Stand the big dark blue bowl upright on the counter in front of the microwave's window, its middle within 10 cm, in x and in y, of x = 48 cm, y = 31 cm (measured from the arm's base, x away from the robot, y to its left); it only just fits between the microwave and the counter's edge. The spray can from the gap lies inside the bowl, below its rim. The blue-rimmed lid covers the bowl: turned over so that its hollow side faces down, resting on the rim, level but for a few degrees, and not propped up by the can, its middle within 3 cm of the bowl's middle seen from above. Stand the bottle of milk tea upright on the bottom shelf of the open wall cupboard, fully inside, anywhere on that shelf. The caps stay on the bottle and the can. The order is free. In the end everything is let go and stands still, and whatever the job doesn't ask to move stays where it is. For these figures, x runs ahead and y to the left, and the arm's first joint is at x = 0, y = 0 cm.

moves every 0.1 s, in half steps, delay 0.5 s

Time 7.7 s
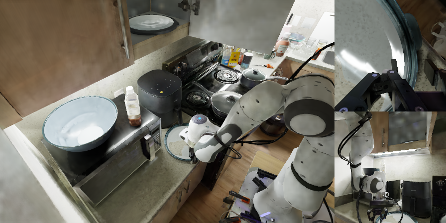C544 R536731382499600499505499400044e599579339

R501500498500502500460
R501500498500502500470
R501500498500502500479
R501500498500502500486
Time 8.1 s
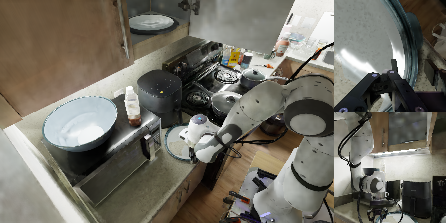C544 R535731382499600500507500400040e599579339

R503500499500502500486
R503500499500500500486
hold
hold
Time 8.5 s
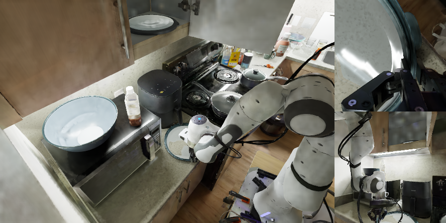C544 R535731382499600500506500400014e599579339

hold
hold
hold
hold
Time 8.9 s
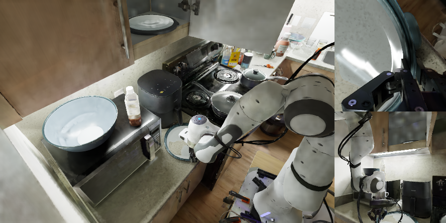C544 R535731382499600500506500400014e600579339

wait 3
R503494499496500498490
R503488499
R503484499492500499490
R502478501490500498490
R502474501488500497490
R499472502487500499490
R500474500489500500490
R502474496489500500490
R502478490491500500490
R502482486492502499490
R503486484494502499490
R505488478494502499490
